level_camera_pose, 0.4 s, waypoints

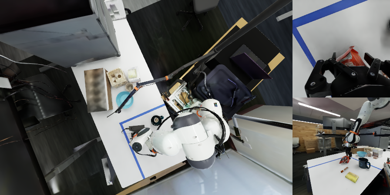R -69 1029 -304, -2 100 0, 100 2 7, 88. Camera 1081, 0 100 4, 100 0 0
R483757174498600500600502507088

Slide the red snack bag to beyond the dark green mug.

R483761168500600501600500507088
